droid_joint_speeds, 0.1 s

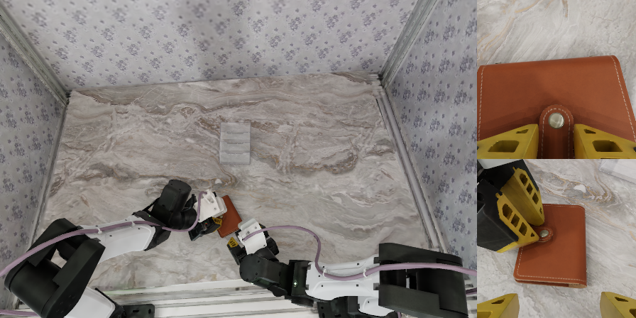R joints 75 83 21 22 38 28, 182 -30 69, 75 42 -52, 49 -87 1, 49. L joints -37 95 33 12 26 26, 247 42 30, 21 -68 -70, -95 -32 2, 20. Camera -40 -20 913, 47 -1 -88, -6 -100 -2

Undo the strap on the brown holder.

[-0.23, 0.38, 0.01, 0.48, -0.20, -0.18, 0.72, 0.00, 0.00, 0.00, 0.00, 0.00, 0.00, 0.84]
